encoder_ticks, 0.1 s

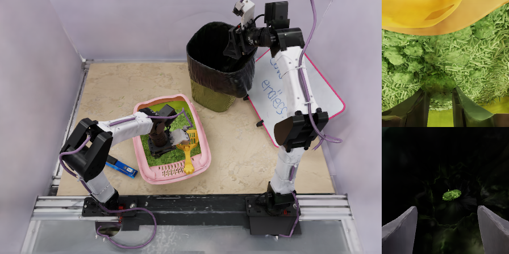R joints 9 116 135 -54 -33 -21, 495 -145 345, 58 65 -49, 74 -67 -1, 59. L joints -38 98 59 -48 7 34, 209 140 35, -5 -12 -99, -95 -29 9, 24. Camera -163 1 946, 48 0 -88, 0 -100 0
2147,3369,3585,1432,1669,1805,59,1611,3157,2717,1500,2126,2439,24

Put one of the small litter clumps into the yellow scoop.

2147,3368,3588,1429,1669,1805,59,1612,3118,2802,1440,2170,2430,0
